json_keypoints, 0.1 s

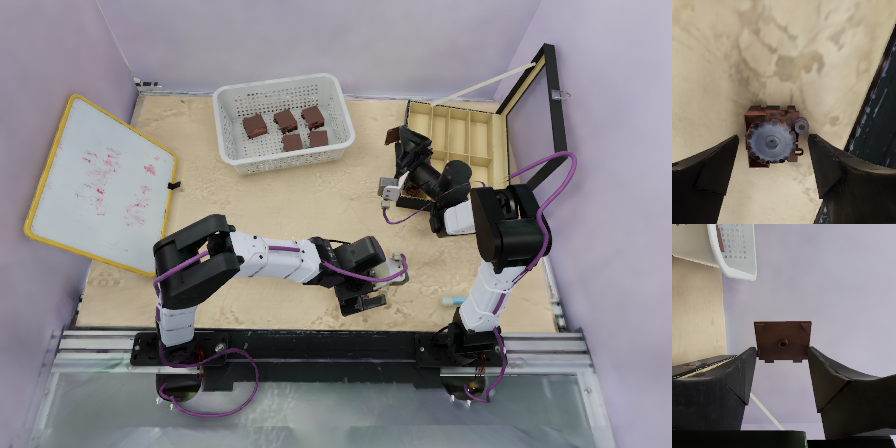R 457 -177 180, 72 69 1, -1 0 100, 56. L 130 -75 22, 9 -46 -88, -98 -19 0, 75. Camera -186 12 975, 46 -4 -89, 0 -100 4
{"right": {"points": [370.1, -260.0, 178.7, 457.4, -177.2, 141.7, 456.4, -177.0, 217.5]}, "left": {"points": [119.3, -20.5, 128.1, 83.6, -84.8, 21.9, 177.3, -66.2, 22.1]}}

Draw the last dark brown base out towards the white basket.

{"right": {"points": [370.1, -260.0, 178.7, 457.1, -177.1, 162.3, 456.7, -177.1, 196.9]}, "left": {"points": [122.6, -25.1, 129.8, 87.4, -91.1, 24.4, 181.3, -72.5, 24.9]}}
